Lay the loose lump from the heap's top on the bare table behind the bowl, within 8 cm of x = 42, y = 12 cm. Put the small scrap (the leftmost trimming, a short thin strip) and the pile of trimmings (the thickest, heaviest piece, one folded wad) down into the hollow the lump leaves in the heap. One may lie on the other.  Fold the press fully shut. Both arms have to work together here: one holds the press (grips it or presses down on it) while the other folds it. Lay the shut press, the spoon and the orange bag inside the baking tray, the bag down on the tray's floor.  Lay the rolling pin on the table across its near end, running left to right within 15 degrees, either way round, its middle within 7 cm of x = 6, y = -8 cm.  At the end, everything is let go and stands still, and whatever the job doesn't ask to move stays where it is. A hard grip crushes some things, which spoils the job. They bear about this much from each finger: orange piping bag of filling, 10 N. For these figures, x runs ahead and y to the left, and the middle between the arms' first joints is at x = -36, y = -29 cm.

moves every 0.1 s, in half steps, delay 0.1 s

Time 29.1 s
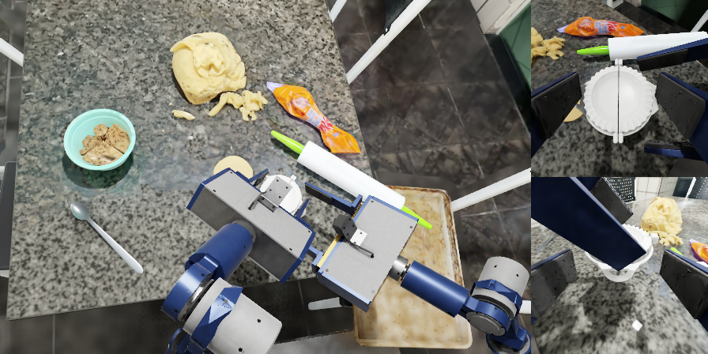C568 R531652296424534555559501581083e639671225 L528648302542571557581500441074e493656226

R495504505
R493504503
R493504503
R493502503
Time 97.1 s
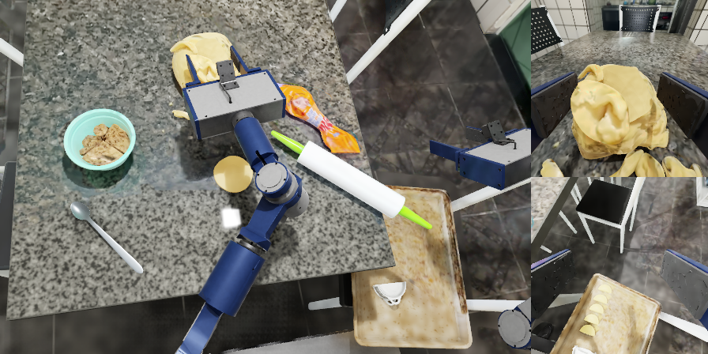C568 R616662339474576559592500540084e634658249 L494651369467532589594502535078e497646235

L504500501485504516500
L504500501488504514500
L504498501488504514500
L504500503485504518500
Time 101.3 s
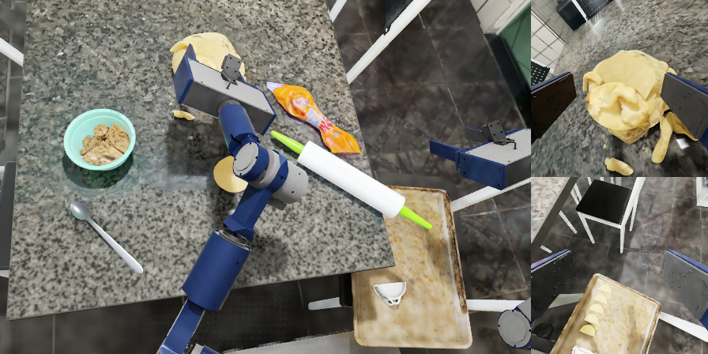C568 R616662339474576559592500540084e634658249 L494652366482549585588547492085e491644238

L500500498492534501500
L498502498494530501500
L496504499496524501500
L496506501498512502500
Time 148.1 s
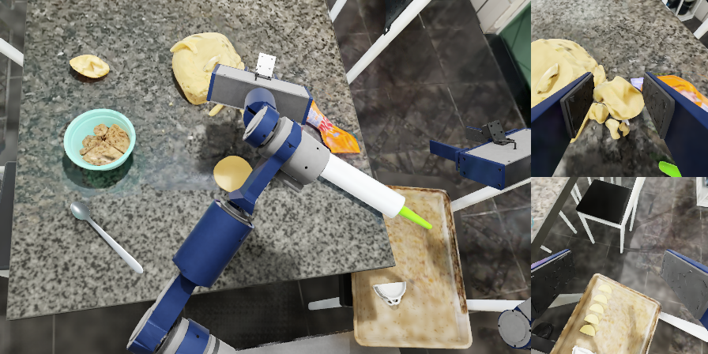C568 R616662339474576559592500540084e634658249 L517654361507569572599507484046e487632246

L473496502
L473496502500500502500
L472496500
L473494502500500502500
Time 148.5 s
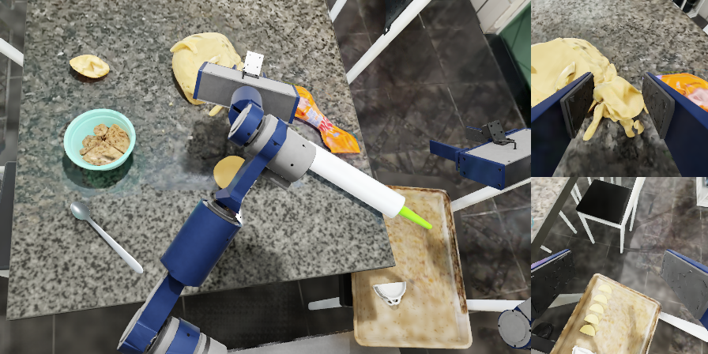C568 R616662339474576559592500540084e634658249 L511653361506569572598508484046e484632246

L473496502
L474494500502500502500
L476496508
L479500517
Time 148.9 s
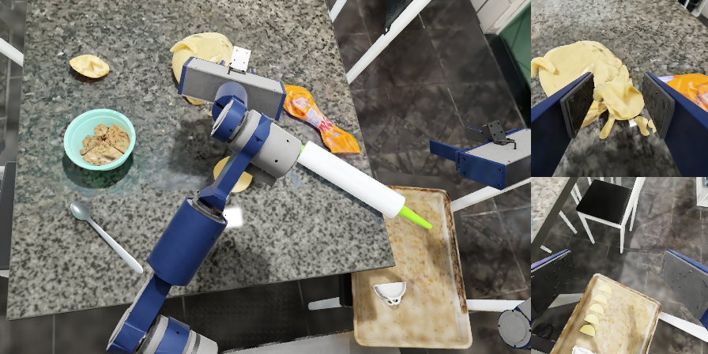C568 R616662339474576559592500540084e634658249 L506652362505569572598510484046e481632246

L481500519
L483498520
L482500522
L482500522
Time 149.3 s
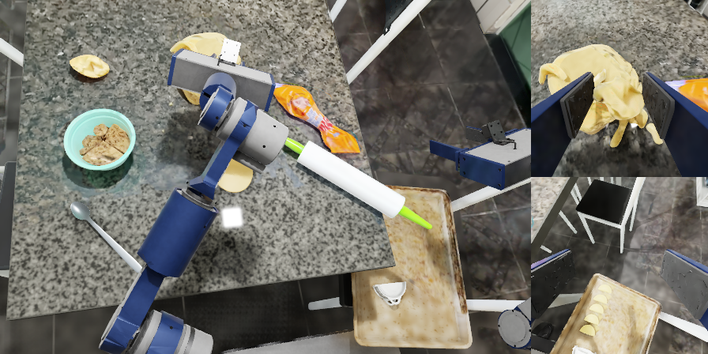C568 R616662339474576559592500540084e634658249 L502652366505569572598510484046e479629248

L482498522
L483498520
L490498511
L494502513
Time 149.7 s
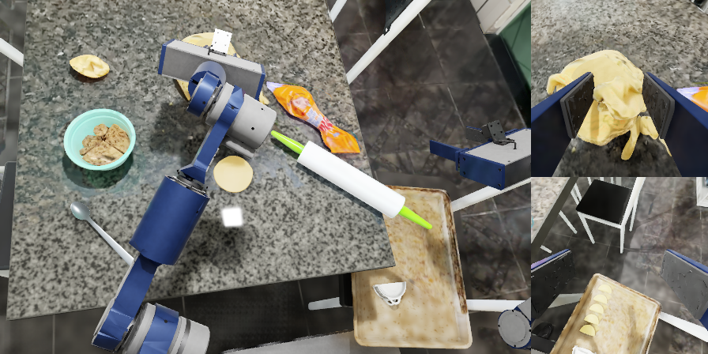C568 R616662339474576559592500540084e634658249 L498652370505569572598510484046e478625249

L495504519
L496502514
L499508504
L500514500
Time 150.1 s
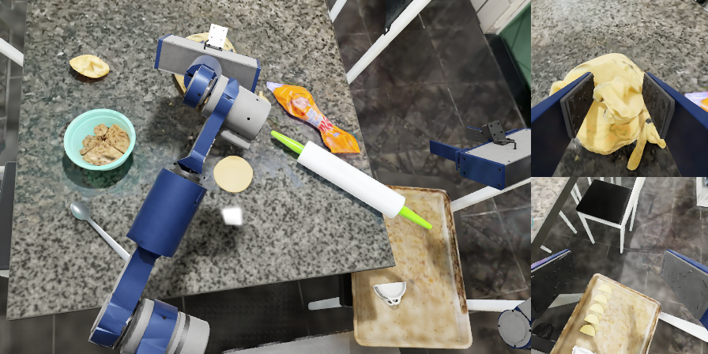C568 R616662339474576559592500540084e634658249 L497653373504569573598510484046e478623250

L500510500
L500504502500500502514
L500500500500500502512
hold
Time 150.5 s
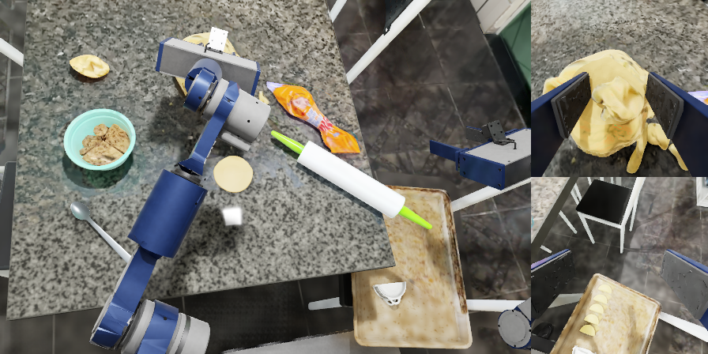C568 R616662339474576559592500540084e634658249 L497655373504569572598510484056e478623250

hold
hold
hold
L501492494
L500484488
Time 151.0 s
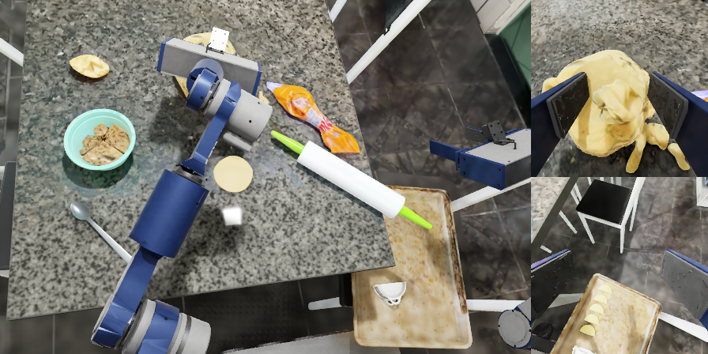C568 R616662339474576559592500540084e634658249 L497654373504569572598511484058e478623250

L498482486
L498482484
L500482484
L500482484
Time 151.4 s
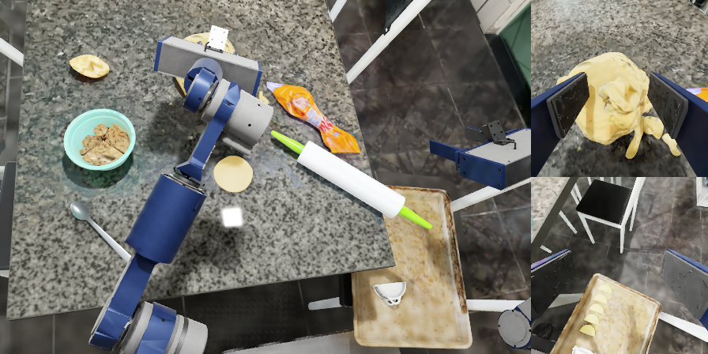C568 R616662339474576559592500540084e634658249 L497650370504569572598511484058e477625249

L499490492
hold
hold
hold
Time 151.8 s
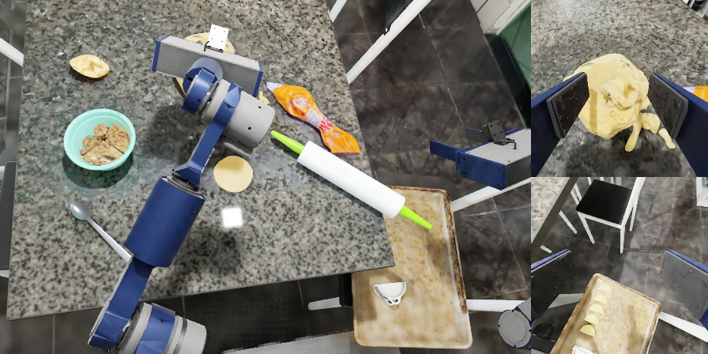C568 R616662339474576559592500540084e634658249 L497648368504569573598511484058e477626249

L499500496e500504498
L494504487500496502500e503514494
L486512476499492506500e506526489
L479514464500488510500e509540483
L471514451500482510500e512550476
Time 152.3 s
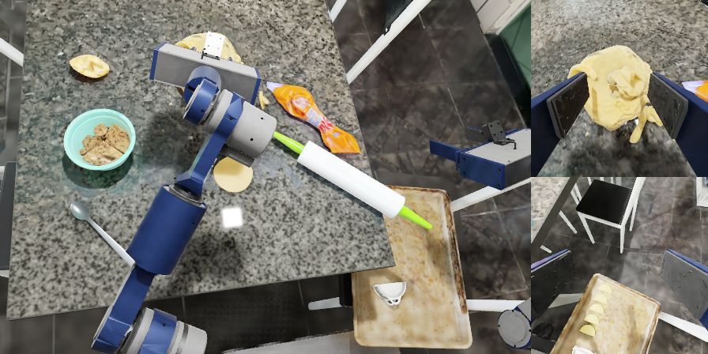C568 R616662339474576559592500540084e634658249 L494649364498569573598514489058e478630247

L461512437503476509500e513558470
L451512424503470507500e514564462
L443510408503466505500e517566456
L435508395506462501500e518566450
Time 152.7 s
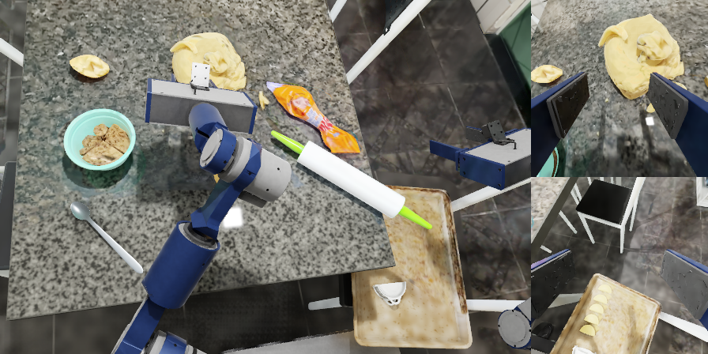C568 R616662339474576559592500540084e634658249 L484651350480567572598520509058e480642240

L429506382507456495500e519564444
L425512369505452491500e521560443
L426518361506452489500e519556440
L429524357504452484500e517550440
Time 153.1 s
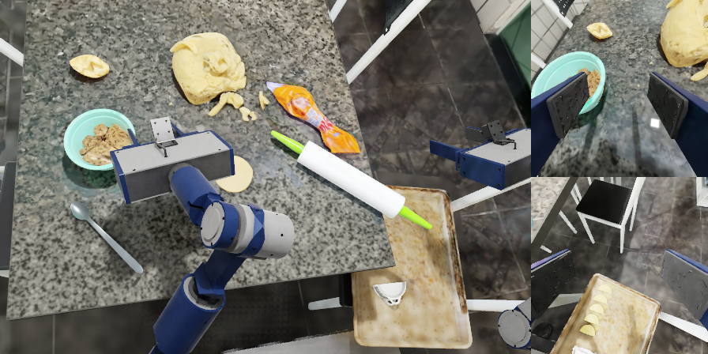C568 R616662339474576559592500540084e634658249 L469652323459564565590515542058e485655229

L436530363502454484500e519542444
L449528375502458484500e516534450
L460526391502466484500e513528457
L472522419502474488500e509518469
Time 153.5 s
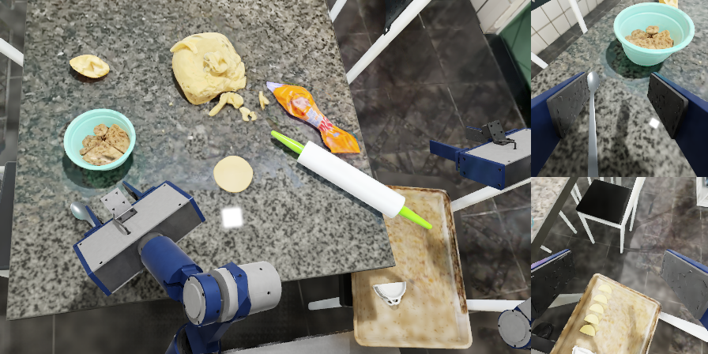C568 R616662339474576559592500540084e634658249 L456657295448568551572503569058e488664218

L485514453501484494500e505510483
L495504483e503504494
hold
hold
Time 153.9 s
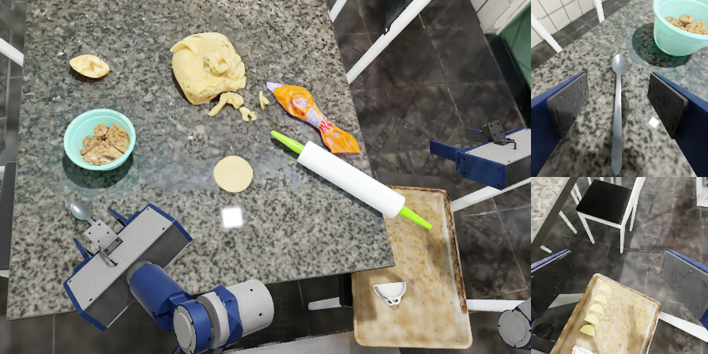C568 R616662339474576559592500540084e634658249 L453660286446570547565500576058e489666214

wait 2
L498512500500502500495
L498522502500502500495
L498524502500500500489
L498526502498500500489
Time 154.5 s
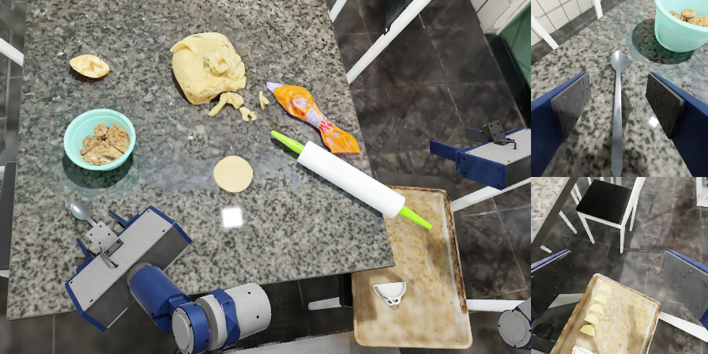C568 R616662339474576559592500540084e634658249 L453662286447570547566499575052e489667212

L496526501498502500489
L496524501500502500489
L495524503500500500489
L493522503500500500491
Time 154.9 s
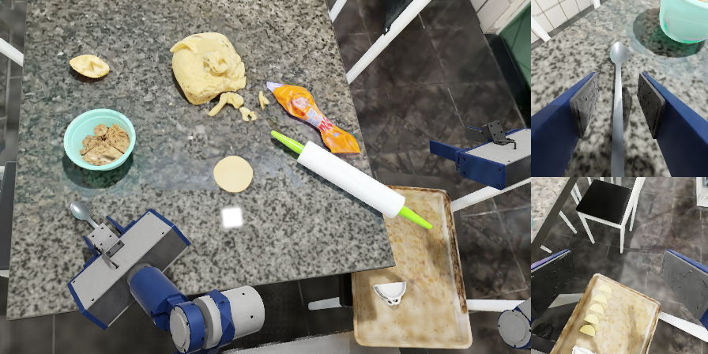C568 R616662339474576559592500540084e634658249 L452668287447571547566499575035e488669208

L496514501500500500495
L498508502500500500489
L500506502500500500490
L500506502
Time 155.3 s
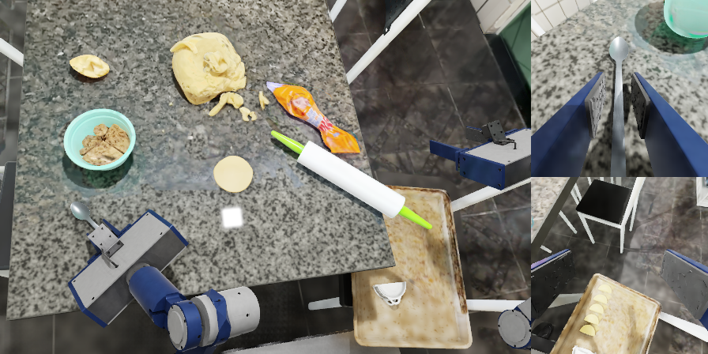C568 R616662339474576559592500540084e634658249 L452670287447570547566499575023e487670206

L498506502
L498504500500500500495
L500502500500500500495
L500500500500500500491
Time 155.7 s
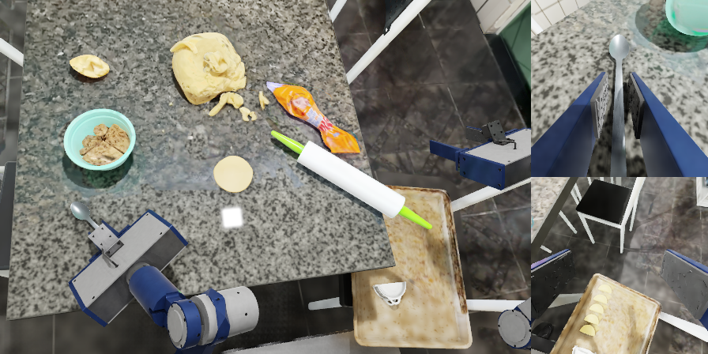C568 R616662339474576559592500540084e634658249 L451671288447570547566500575018e487671206

L500500500500500500491
L500500500500500500494
L500500500500500500495
L500500500500500500495
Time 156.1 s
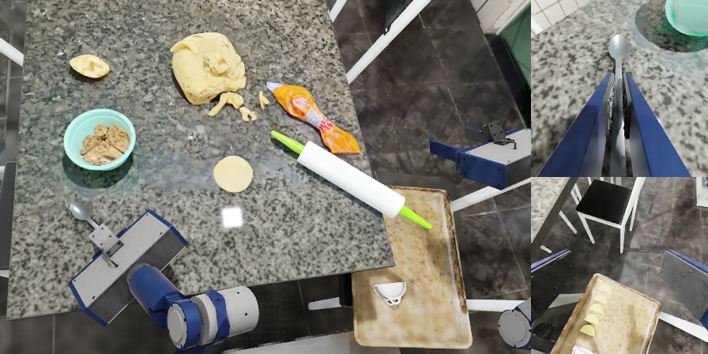C568 R616662339474576559592500540084e634658249 L451671288447570547566499575007e487671206

L500500500500500500495
L500500500500500500495
L500500500500500500505
L500488500
L500478500
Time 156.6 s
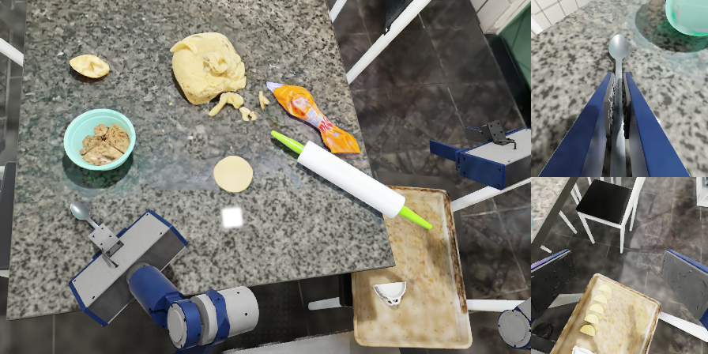C568 R616662339474576559592500540084e634658249 L451671288447571547566500575006e487671206

L500474502
L500472500
L500472500
L500472500
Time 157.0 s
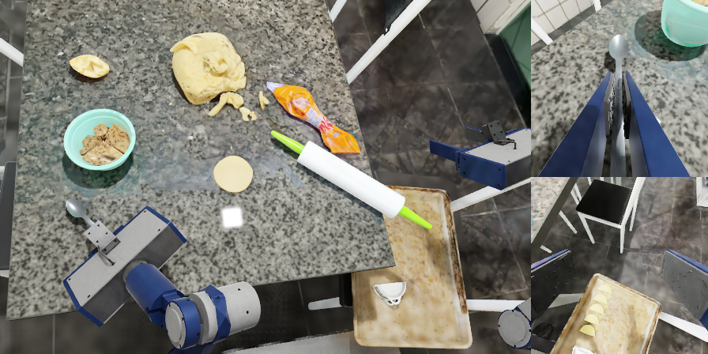C568 R616662339474576559592500540084e634658249 L451666287447571547566500575006e487669210

L500484500
L502496502
hold
hold
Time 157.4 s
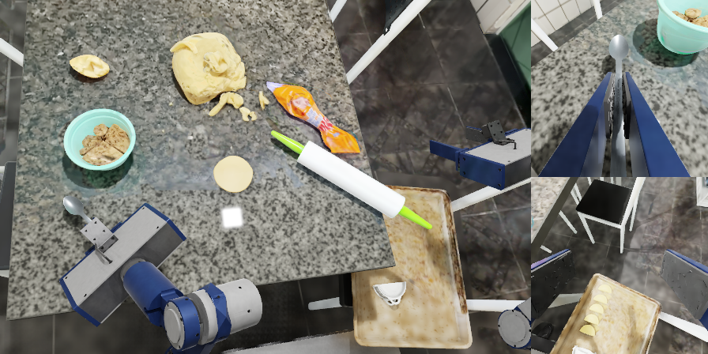C568 R616662339474576559592500540084e634658249 L451663288447570547566500575007e488667212

hold
L535504509501514496500e510500498
L629508532500548484500e536500489
L736500543503586470500e566494482
L808468525512608463500e585490477
L818430489522608463500e587484473
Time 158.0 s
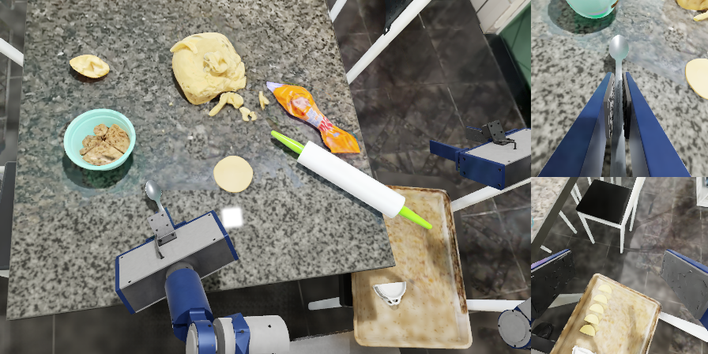C568 R616662339474576559592500540084e634658249 L488662294485574565592487537007e497667210

L761410462525590467500e574482477
L659428464518556476500e547486487
L557472485505520491500e517494497
L511494496
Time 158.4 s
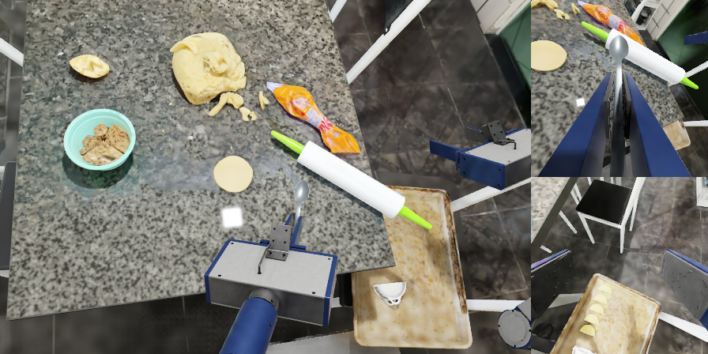C568 R616662339474576559592500540084e634658249 L533648289537562569592467481007e510664206

hold
hold
hold
L510504500502506500500e496504497
L537512498505518505500e491508493
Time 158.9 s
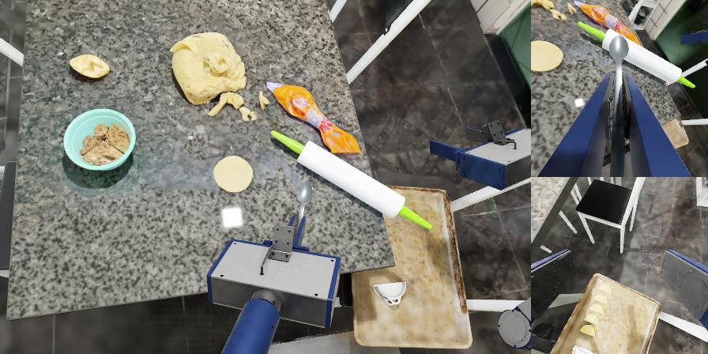C568 R616662339474576559592500540084e634658249 L534647288538562569592467479007e510664205

L572524491507534509500e484512487
L603538477507548509500e478518484
L624552458507556507500e473522478
L635564438505562505500e470524473
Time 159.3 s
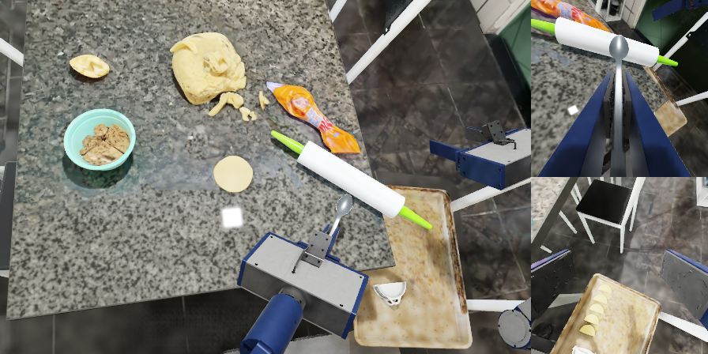C568 R616662339474576559592500540084e634658249 L552653285553561559584474452007e506667203

L636572418502564498500e466524470
L627572400499560492500e464524468
L612568392496554487500e466520468
L589558394492546487500e470516473
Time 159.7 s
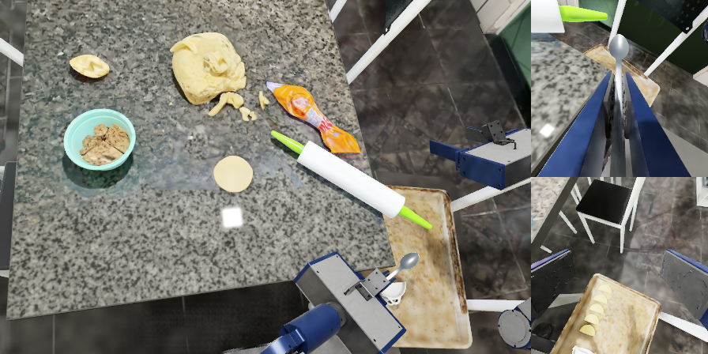C568 R616662339474576559592500540084e634658249 L580668266576558530552474419007e499672197

L569544406492536487500e475512478
L547530430494524487500e481510481
L525516457493514491500e488506488
L508506485e496502497
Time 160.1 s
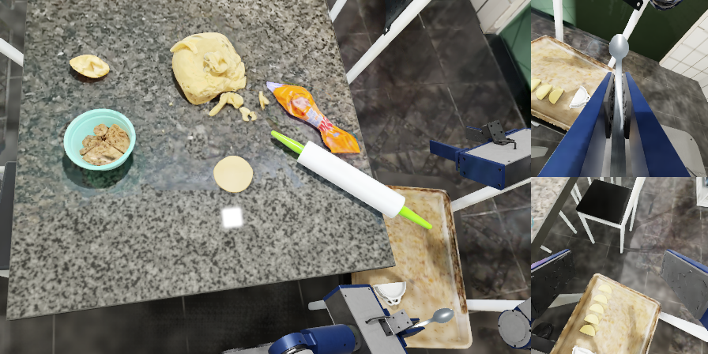C568 R616662339474576559592500540084e634658249 L594677249586551507528466410007e494674192

hold
hold
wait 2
L504506501502500502500e502500498
L515520506e508498501
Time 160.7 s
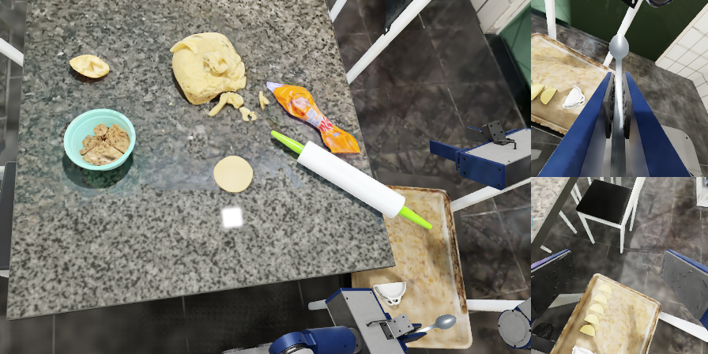C568 R616662339474576559592500540084e634658249 L595678248586551506527465410007e494674192

L526538514505502505500e512496504
L538556518509504509500e519494507
L546572517508504511500e523492510
L550582516510506512500e525490510
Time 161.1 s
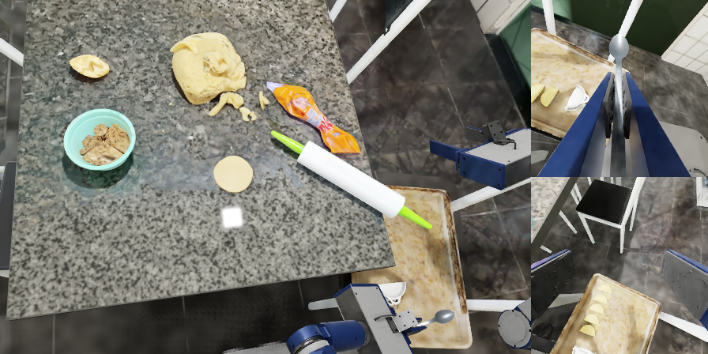C568 R616662339474576559592500540084e634658249 L601688251583555507527470408007e497673193

L550590514514508512500e527488510
L547598509516510515500e529488511
L542598504516512515500e528486513
L537596498516512515500e528486513
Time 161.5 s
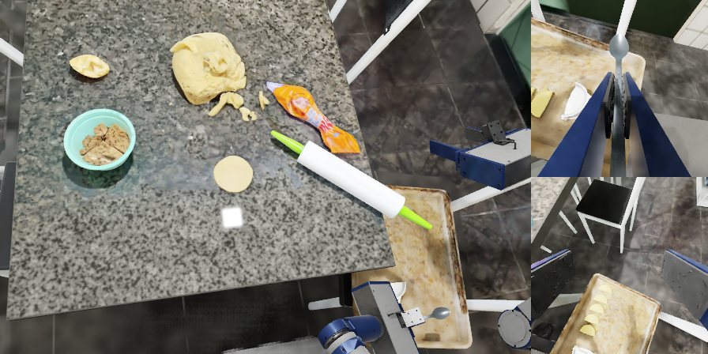C568 R616662339474576559592500540084e634658249 L612708253578563507523483404007e503671195

L530586492516512515500e527486510
L522576489514512512500e523486510
L518560491511512510500e519488509
L511544492509510507500e515490508
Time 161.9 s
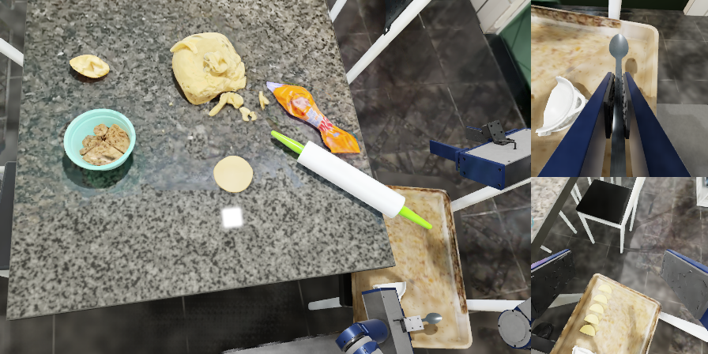C568 R616662339474576559592500540084e634658249 L617726252572569508514496401007e508669197

L507524495505506505500e508494503
L502508498e504498501
hold
hold
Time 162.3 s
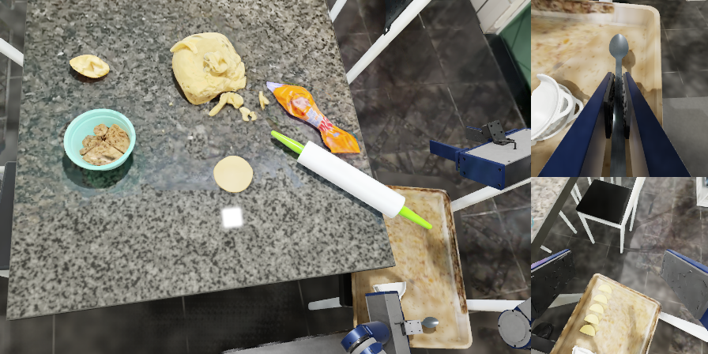C568 R616662339474576559592500540084e634658249 L619731251570571507511500401007e510667198

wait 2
L500512500
L500522500
L500522500e519496483
L500522500e523494479
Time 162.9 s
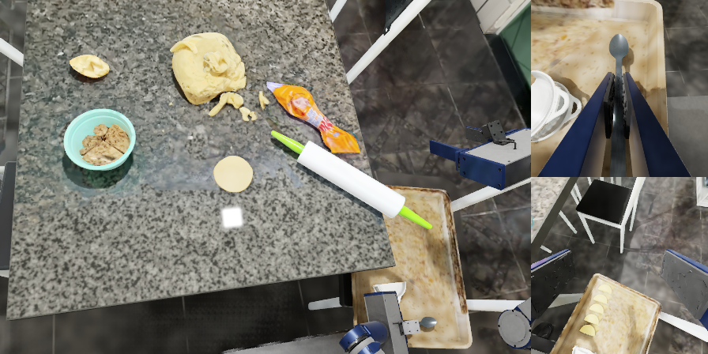C568 R616662339474576559592500540084e634658249 L619734251570571508510501401007e511667198

L502520498
L500522500
L500520498
L500516500e511496494
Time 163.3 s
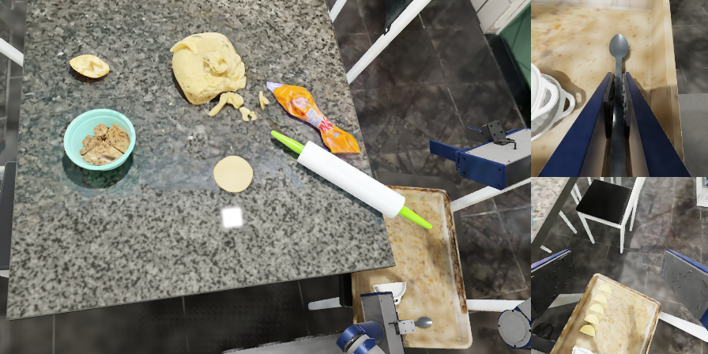C568 R616662339474576559592500540084e634658249 L619739251570571508511500401007e514666196

L500508500500500500518e511496492
L502500498500498500518
L500500500500498500506
hold
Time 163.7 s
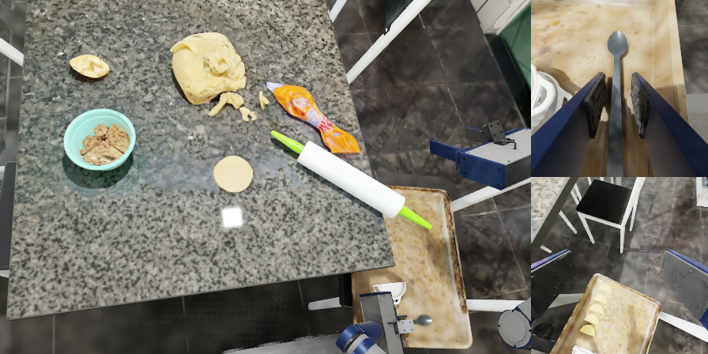C568 R616662339474576559592500540084e634658249 L619740251570571508511501401024e515665196

hold
hold
L500488500
L500478500
L500474500
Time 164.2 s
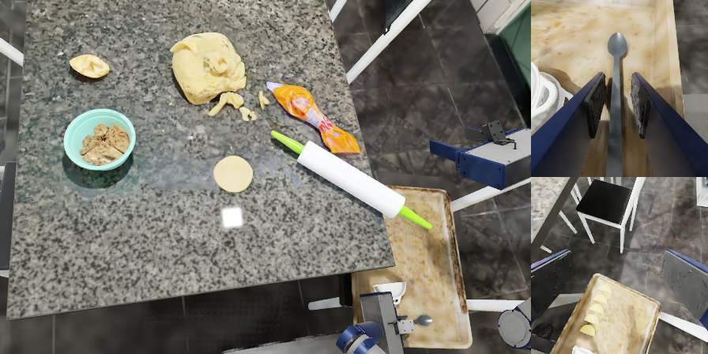C568 R616662339474576559592500540084e634658249 L619738251570571508512500401024e515665195

L500474500
L500474500
L500474500
L500476498e515496482
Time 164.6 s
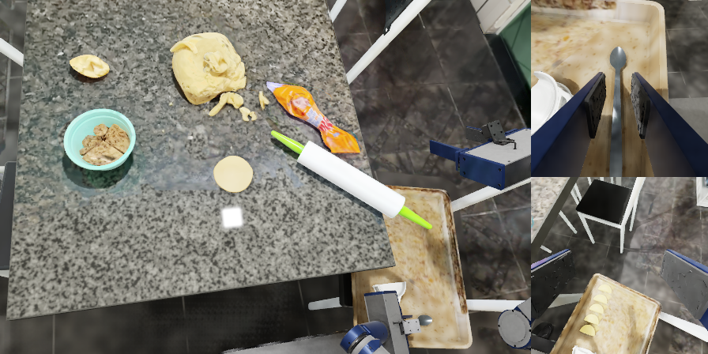C568 R616662339474576559592500540084e634658249 L619732251570571508512500401024e515666193

L500474498e517494480
L500474498498500500540
L500474500500500500540
L500484500500500500539
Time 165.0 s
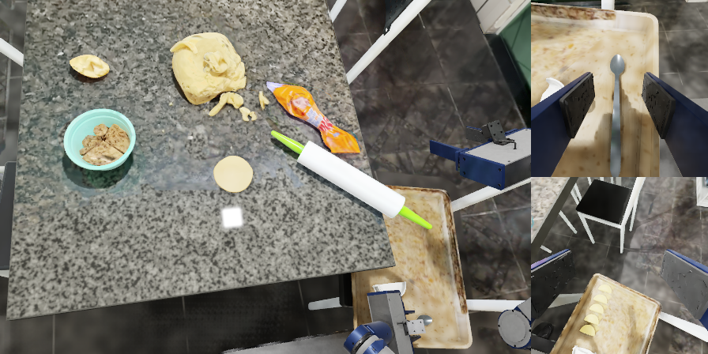C568 R616662339474576559592500540084e634658249 L618727251570571508511500401055e517666190

L500496500500500500522
L500500500500500500506
hold
hold
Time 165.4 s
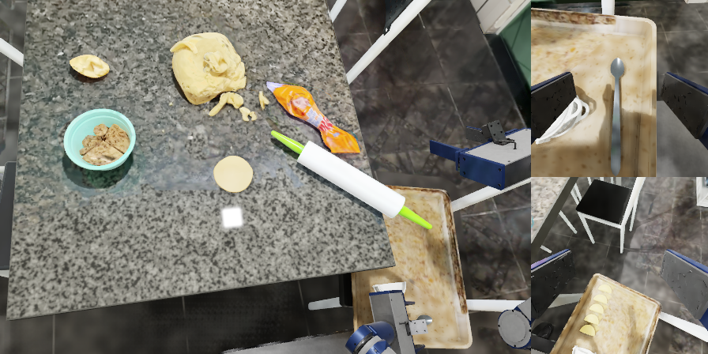C568 R616662339474576559592500540084e634658249 L619726251570571508511500401086e517665190

R480496501500494500500e499496504
R426486497500478502500e498486514
R369476484498462502500e496476526
R334472464496450499500e497466534
R328478445495446495500e498460538
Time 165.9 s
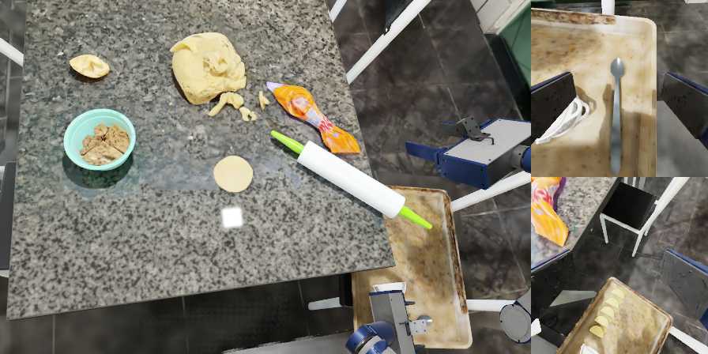C568 R596658336462577552581501558084e633654253 L619726251570571508511500401086e517665190

R347494428492448489500e498458536
R382504425492456487500e499460532
R421512437492466487500e500468526
R459510461496480489500e500478516
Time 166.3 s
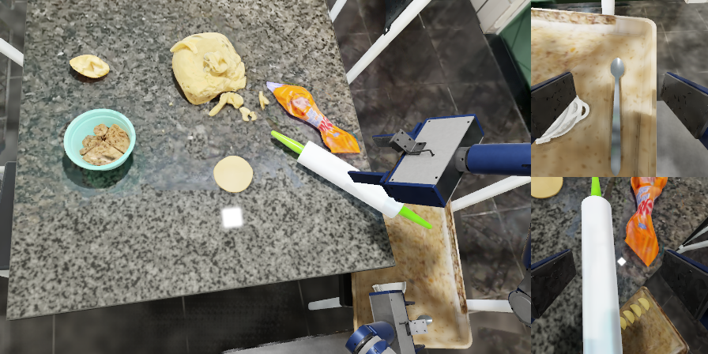C568 R566658321453582531556500583084e633646259 L619726251570571508511500401086e517665190

R486504486499494496500e501492506
hold
hold
hold
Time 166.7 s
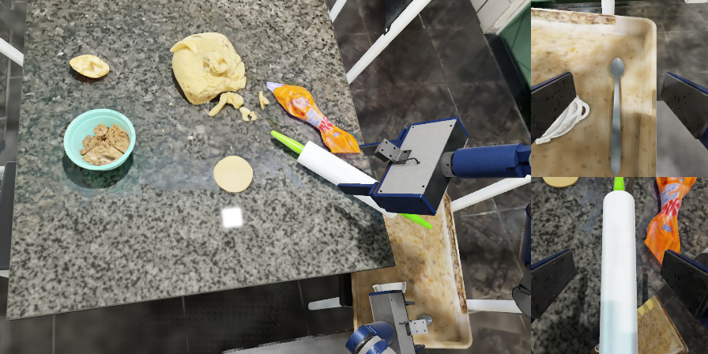C568 R562659318454585527551500586084e633644261 L619726251570571508511500401086e517665190

hold
R500510500500500500492
R500522502500500500492
R502524502500500500490
R502526500500500500492
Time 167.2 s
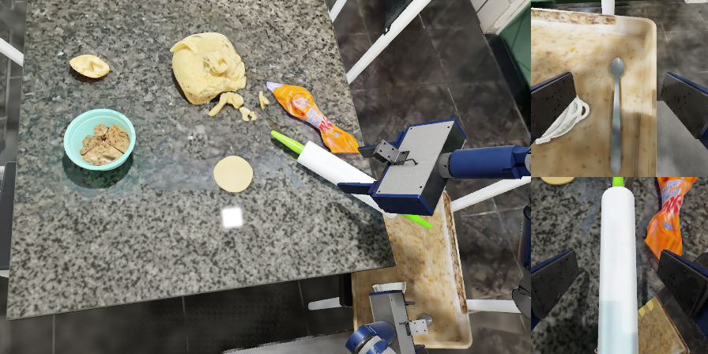C568 R562661318454585528551500586075e633645261 L619726251570571508511500401086e517665190

R500526500
R500526500
R500524500500500500492
R500524500500500500492
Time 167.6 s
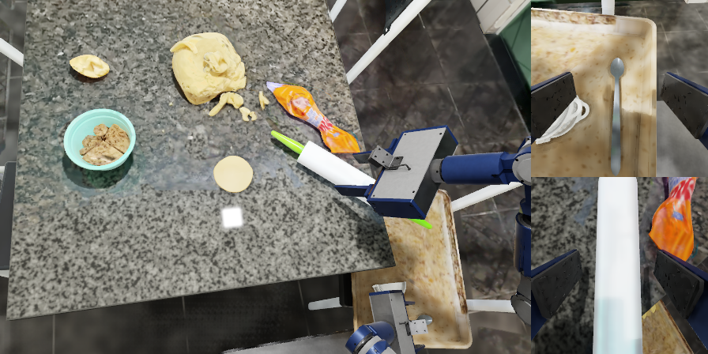C568 R562666318454584528551500586068e635648259 L619726251570571508511500401086e517665190

R500522500500500500492
R500518498500500500493
R500510500500500500484
R500504500500500500484
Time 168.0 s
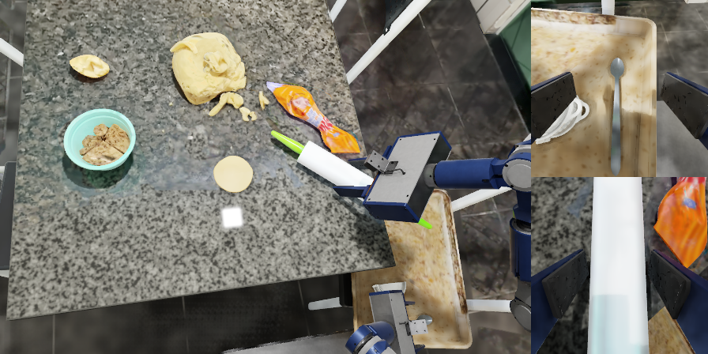C568 R562670318454584527552500586055e635650257 L619726251570571508511500401086e517665190

R500500500500500500484
R500500500500498500484
R500500500500500498484
R502500500500500498484
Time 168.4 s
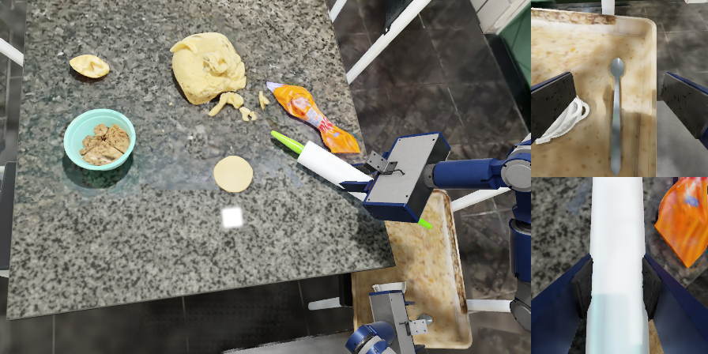C568 R563671318454585527551500586030e636650257 L619726251570571508511500401086e517665190

R500500500500498500484
R500500500500500500484
R500500500500500500492
R500500500500500500492
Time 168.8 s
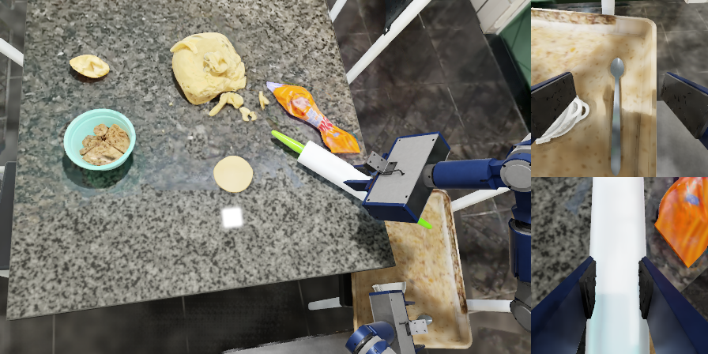C568 R563671318454585527551500586026e636650257 L619726251570571508511500401086e517665190

R500490500500500500492
R500480500
R500476500
R500474502
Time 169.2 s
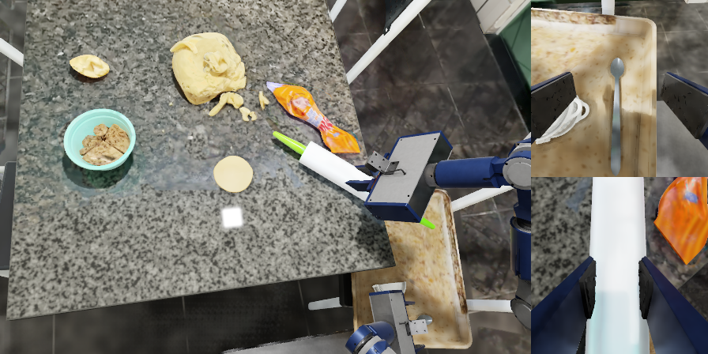C568 R563670318455586526551500586026e635649258 L619726251570571508511500401086e517665190

R500474502
R498476500
R498476500
R500474502
